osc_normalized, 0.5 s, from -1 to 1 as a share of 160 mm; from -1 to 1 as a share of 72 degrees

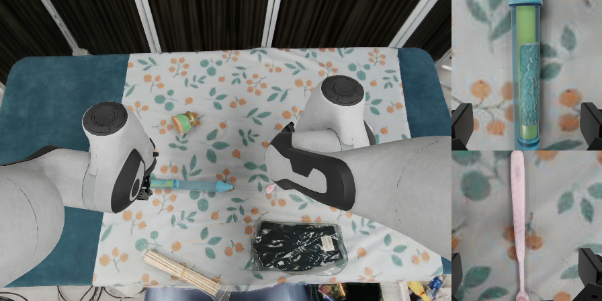R 495 -190 87, 0 0 -100, -75 -66 0, 85. L 444 193 84, 0 0 -100, 100 -4 0, 75. Camera 211 0 863, 37 0 -93, 1 -100 0

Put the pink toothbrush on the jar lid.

[0.000, 0.000, 0.000, 0.000, 0.000, 0.000, -1.00, 0.003, 0.001, 0.093, 0.000, 0.000, 0.000, -0.77]
